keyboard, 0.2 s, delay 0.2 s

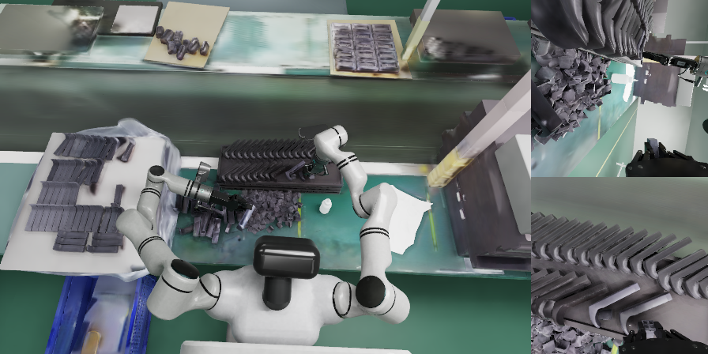R 189 1088 576, -4 99 17, 97 0 22, 20. L -47 1046 418, 94 28 -21, 30 -95 7, 13. Camera 1233, 1 89 46, 100 -1 0

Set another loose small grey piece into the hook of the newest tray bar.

R> x20 L> x13
